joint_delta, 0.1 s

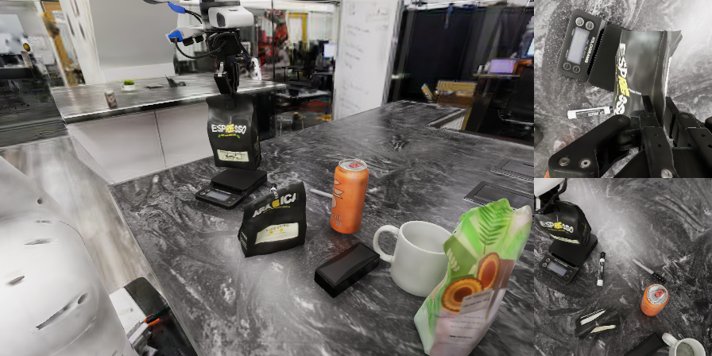R joints -5 -16 21 -114 8 104 71, 476 168 243, 8 6 -99, 85 51 10, 10. Camera 18 -372 382, 65 60 -46, 67 -74 -3

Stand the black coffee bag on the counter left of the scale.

R513504517510500497486490
